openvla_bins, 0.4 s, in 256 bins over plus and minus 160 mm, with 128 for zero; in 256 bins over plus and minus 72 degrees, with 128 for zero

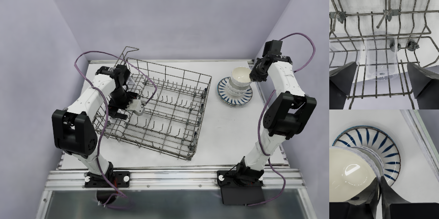R 470 -163 889, 27 -4 96, 86 47 -22, 6. L -222 0 817, 3 54 84, -30 81 -51, 83. Camera 856, 0 -50 -87

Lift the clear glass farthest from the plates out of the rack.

126 126 133 132 122 125 0 120 126 140 131 129 129 239
